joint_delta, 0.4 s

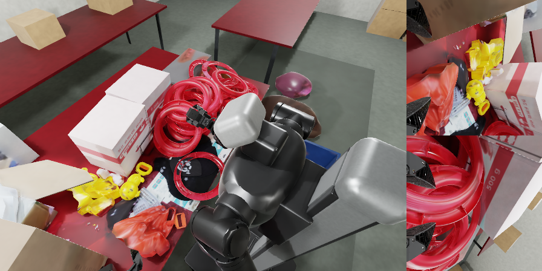R joints -4 -10 22 -131 34 74 0, 532 -269 234, 86 -32 -39, -4 -81 58, 57. L joints 32 8 61 -141 0 46 -76, 270 456 243, 77 -27 -58, -36 -93 -4, 92. Camera -45 357 1104, 38 -49 -79, -79 -61 0

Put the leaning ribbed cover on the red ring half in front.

R481497511523469499455498
